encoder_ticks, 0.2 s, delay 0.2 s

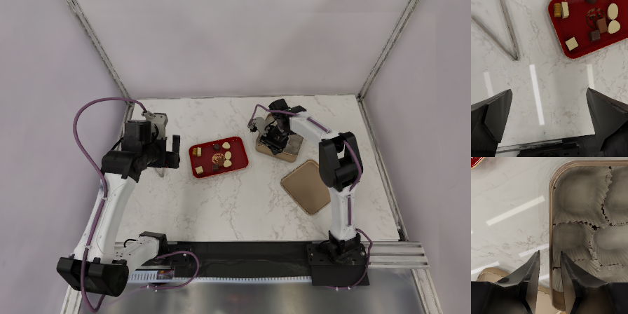R joints 22 123 98 -50 -13 -43, 408 -120 60, 13 32 -94, 92 -38 0, 23. L joints -8 62 68 -54 -1 0, 266 270 252, 66 -9 -74, -13 -99 0, 87. Camera -164 13 974, 51 3 -86, 0 -100 -3
2293,3452,3160,1476,1901,1555,23,1955,2752,2825,1431,2039,2048,87

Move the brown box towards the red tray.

2293,3460,3169,1471,1907,1559,0,1955,2751,2825,1431,2039,2046,87
